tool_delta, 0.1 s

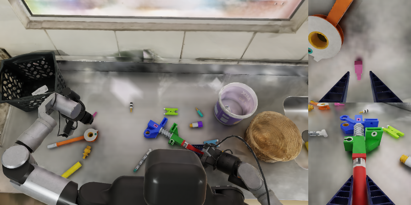R 201 1153 260, -77 43 48, 53 0 85, 24. L -320 1145 409, 7 99 12, -85 0 52, 39. Camera 1181, 1 92 40, 100 -1 0

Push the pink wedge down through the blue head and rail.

R500500500500500500476 L500499519500500500501
